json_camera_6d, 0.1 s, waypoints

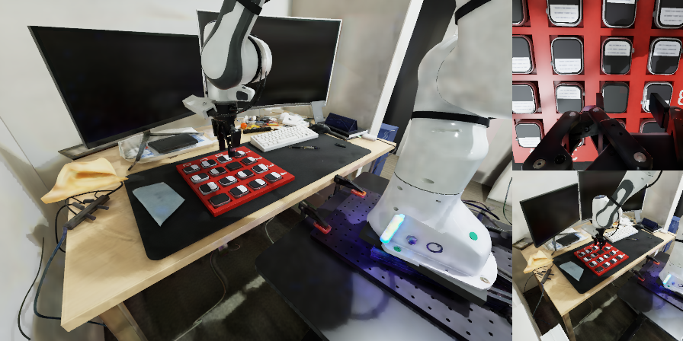R -98 -65 664, -4 84 54, -60 -45 66, 56. Camera 368, 1 -86 -52
{"arm": {"position": [-0.098, -0.065, 0.664], "rotation": [-0.797, 0.300, -0.524, -0.602, -0.447, 0.661], "gripper": 0.056}}

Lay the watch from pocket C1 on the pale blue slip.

{"arm": {"position": [-0.147, -0.056, 0.687], "rotation": [-0.795, 0.306, -0.524, -0.607, -0.414, 0.678], "gripper": 0.056}}
